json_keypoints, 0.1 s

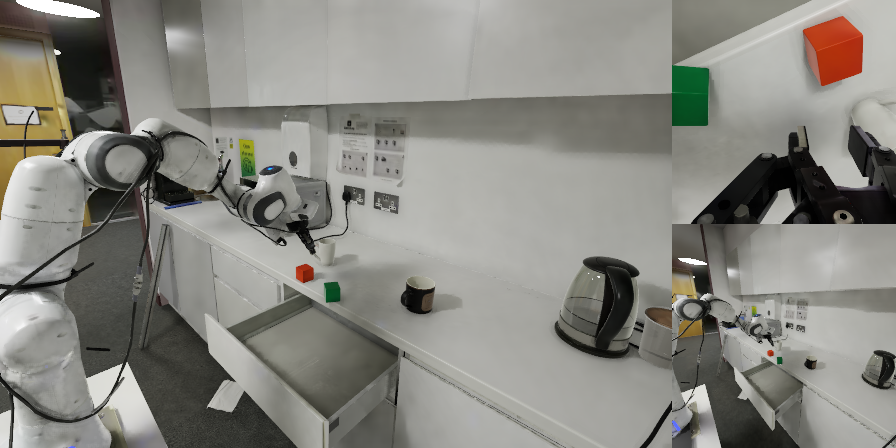R 731 85 142, 49 8 -87, 27 93 24, 37. Camera 48 -762 578, 66 69 -30, 73 -69 1
{"arm": {"points": [672.2, 75.5, 246.9, 722.8, 58.2, 135.8, 738.4, 111.2, 149.2]}}

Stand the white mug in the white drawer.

{"arm": {"points": [702.8, 92.1, 247.9, 755.8, 72.2, 138.4, 765.6, 127.2, 147.8]}}
